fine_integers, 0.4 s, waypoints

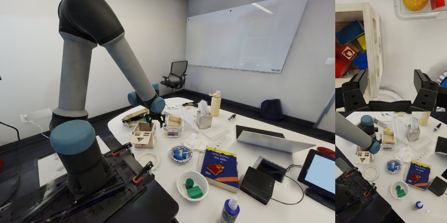R 451 129 173, 4 2 -100, 60 -80 1, 59. Camera -24 -466 663, 63 63 -45, 70 -71 -2
45100,12905,17286,-29736,-10016,-600,5909

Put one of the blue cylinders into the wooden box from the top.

50865,-5868,9207,-30259,-8987,-1400,5951
